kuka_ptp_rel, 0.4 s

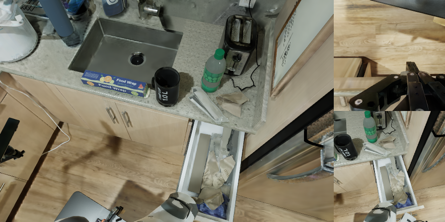R joints -15 12 -15 -160 63 172 -105, 268 -223 -90, 11 3 -99, -20 98 0, 1. Camera 274 -125 942, 39 20 -90, 46 -89 0

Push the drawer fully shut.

PTP_REL {A1 -0.09, A2 0.02, A3 0.20, A4 -0.06, A5 0.05, A6 0.07, A7 0.05}
GRIP(0.6)
